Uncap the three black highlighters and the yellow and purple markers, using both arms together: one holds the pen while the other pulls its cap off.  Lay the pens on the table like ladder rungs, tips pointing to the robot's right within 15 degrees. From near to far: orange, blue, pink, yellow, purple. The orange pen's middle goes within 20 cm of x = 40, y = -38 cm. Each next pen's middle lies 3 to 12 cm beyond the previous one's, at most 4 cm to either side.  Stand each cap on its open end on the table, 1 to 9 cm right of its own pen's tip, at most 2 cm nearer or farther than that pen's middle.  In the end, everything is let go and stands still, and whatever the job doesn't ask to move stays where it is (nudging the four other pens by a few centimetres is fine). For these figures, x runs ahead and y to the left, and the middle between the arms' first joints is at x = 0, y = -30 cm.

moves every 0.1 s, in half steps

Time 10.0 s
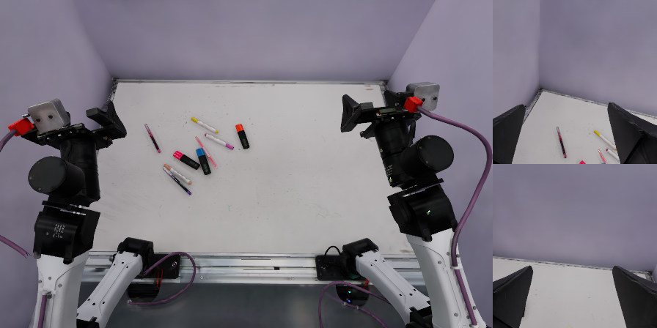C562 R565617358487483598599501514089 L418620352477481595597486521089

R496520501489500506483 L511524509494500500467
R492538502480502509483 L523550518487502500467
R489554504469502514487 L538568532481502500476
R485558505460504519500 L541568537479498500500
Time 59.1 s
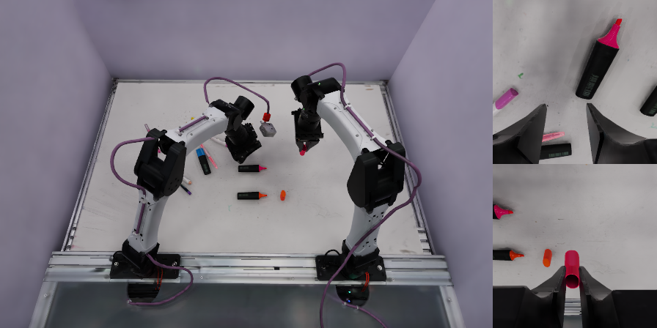C562 R546701378500599514600500501015 L495725386533594508536495407043

R465558503 L461458567506434494500
R466558505500506500490 L461464567506434494500
R467562502500506500490 L460466565506434494500
R467564502502506499490 L461470567506432494500
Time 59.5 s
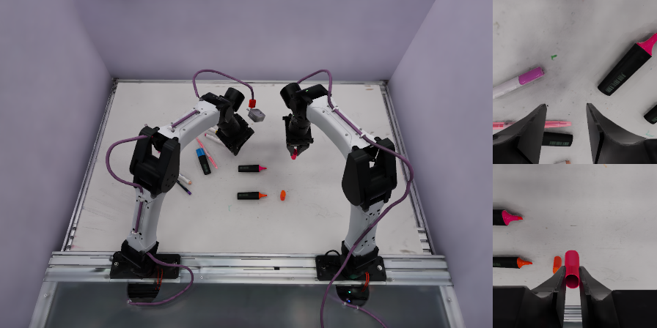C562 R540708379500599513600500501015 L489723393529594516561494421043

R467568502501506497490 L463474567506432494500
R470570504501506497490 L463478567506432494500
R473574507501506497490 L462484565504432494500
R483578506501508497490 L462490563504432494500
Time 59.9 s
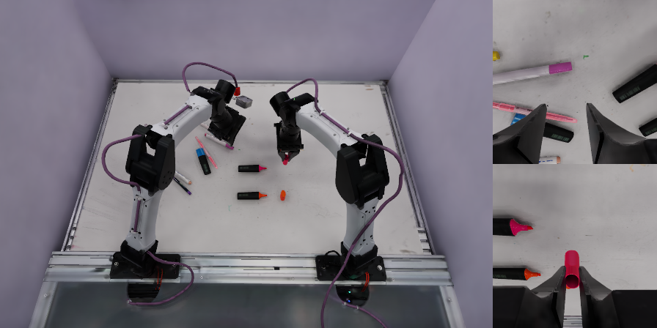C562 R534717378499599512600500501015 L483720399525594524580494441043

R487578506503508497490 L463494562503432495500
R495574504503506497490 L462500559503432495500
R499568504503506497490 L462500559503432495500
R504556505504504499490 L460502553503432495500
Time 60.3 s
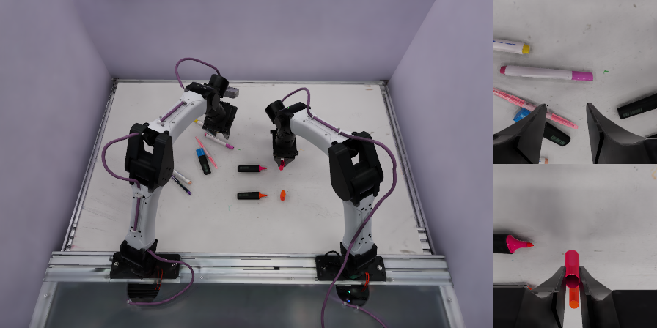C562 R532726379500599512600500500015 L478720405519594529593492465043

R508548504503504497490 L461500555503432495500
R509538503503504497490 L461500555503432495500
R509532501503504497490 L461500555503430495500
R510526499503504497490 L459502549503430495500
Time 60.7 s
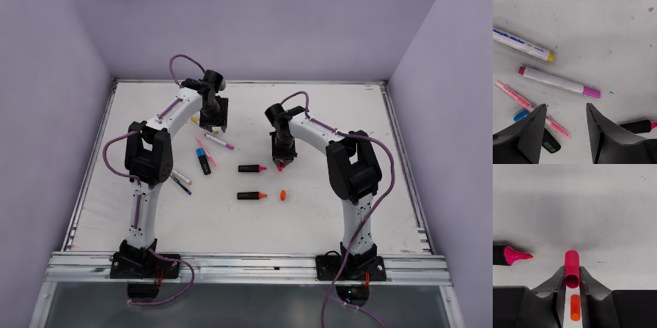C562 R532729379499599513600501500015 L474720411512593533599490492043

R511522496501504496490 L457504543501430496500
R511518496501504496490 L459504543501430496500
R511516496501504496490 L459504543503430497500
R511516496501504496490 L459506543503430497500
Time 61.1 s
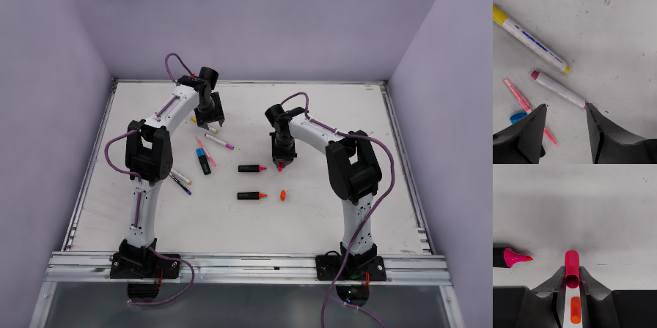C562 R532730380499599514600501500015 L470720414505594535597487521043

R513516496501504496490 L458506539503430497500
R511514494499504496490 L459506541504430499500
R508508498 L458506539504430499500
R504502501 L466506530504446501500
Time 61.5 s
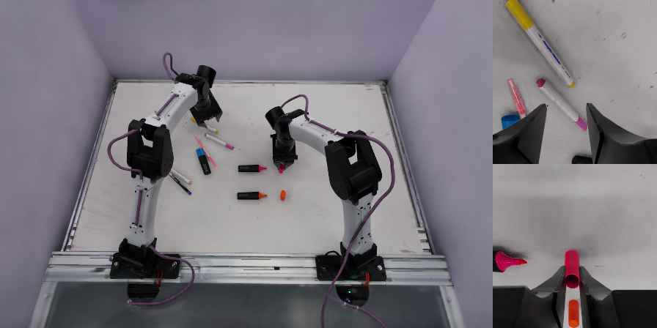C562 R533732379500599514600500499015 L467721418497594535588486546043

R503502501 L466506526504448501500
L466506526504450501500
L467506528504452501500
L465508528504448501500
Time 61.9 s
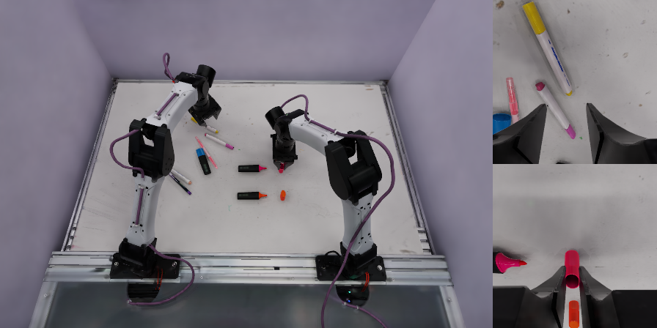C562 R533732379501599514600500498015 L466722420492593534577484561043

L462508525504442501500
L465506522505452503500
L466506519505454503500
L468508519505456503500
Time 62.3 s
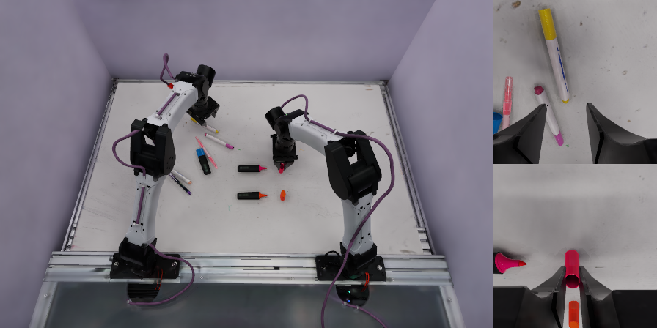C562 R533732379501599514600500498015 L464722421486594533565483574043

L470508518505464503500
L472506517504472505500
L473506515504482505500
L475502514504486505500
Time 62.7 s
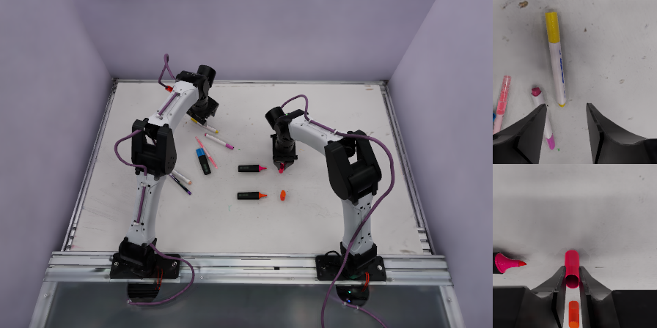C562 R533732379501599514600500498015 L464723422484594532558483580043

L474504511504488505500
L474502511504488505500
L478504509504490505500
L485504507501494504500
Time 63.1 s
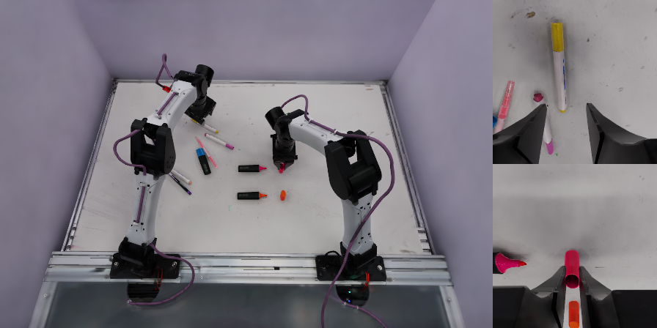C562 R533732379501599514600500498015 L461723423481593532554483582043

L495504504
L501504502
hold
L504498501
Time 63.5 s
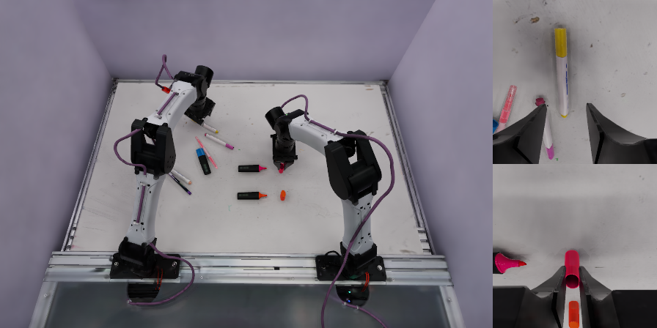C562 R533732379501599514600500498015 L460724423480593531554484583043

L504494501
L504494501
L503496501
L502496499
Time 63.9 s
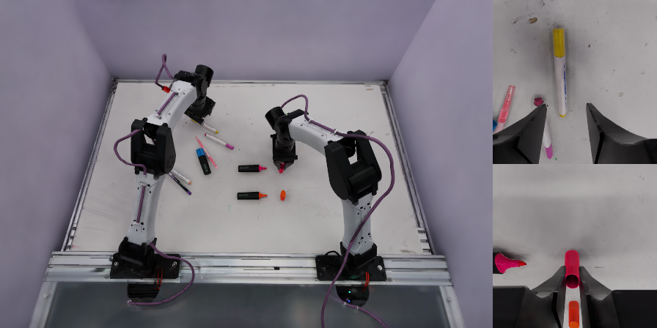C562 R533732379501599514600500498015 L461723423480593532554483583043

hold
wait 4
R500500500500500500514 L502504499500500500494
R500500500500500500506 L504508501500500500494
R500500500500500500517 L505522503500500500495
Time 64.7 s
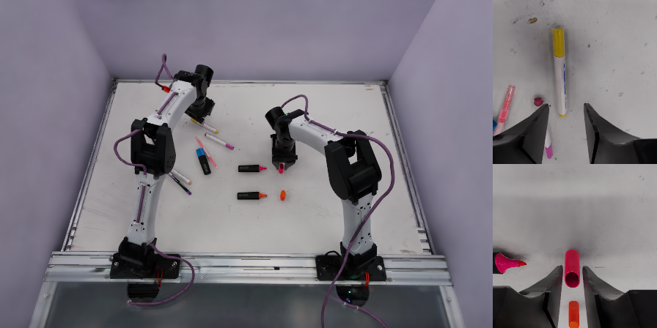C562 R533732379501599514600500498024 L461723423480593532554483583037

R500500500500500500508 L505534503
R500500500500500500508 L505536503
R500500500500500500515 L504544501
R500500500500500500514 L504544501
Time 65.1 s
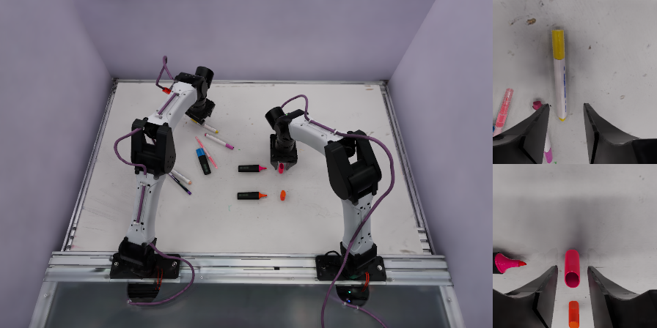C562 R533732379501599514600500498040 L461726424480593532554483583037

R500500500500500500511 L504544501
L504542501
L504540501
L504538501
